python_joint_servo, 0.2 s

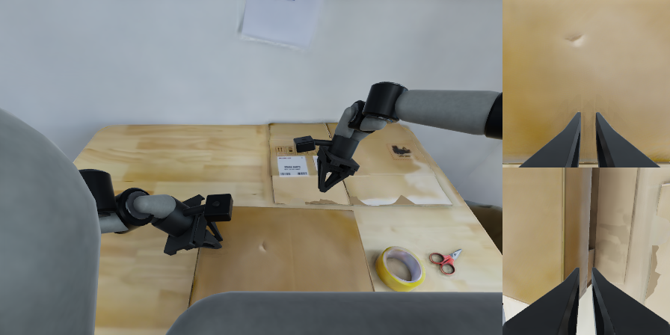R joints -63 41 -71 -89 17 33 -75, 452 -122 160, -36 28 -89, 93 1 -37, 10. L joints -59 83 -90 -127 19 3 -36, 301 125 168, -1 -60 -80, -100 5 -2, 12. Torso joints 660. Base. Camera 66 62 632, 69 -1 -72, 0 -100 1
right.servo_j([-1.101, 0.719, -1.245, -1.549, 0.296, 0.584, -1.313])
right.gripper.move(0.010)
left.servo_j([-1.026, 1.444, -1.570, -2.215, 0.324, 0.057, -0.620])
left.gripper.move(0.012)
torso.move(0.660)
base.move(0.000, 0.000, 0.000)

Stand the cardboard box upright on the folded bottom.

right.servo_j([-1.093, 0.872, -1.259, -1.637, 0.347, 0.538, -1.248])
right.gripper.move(0.000)
left.servo_j([-1.004, 1.515, -1.576, -2.159, 0.313, -0.058, -0.642])
left.gripper.move(0.000)
base.move(0.000, 0.000, -0.001)
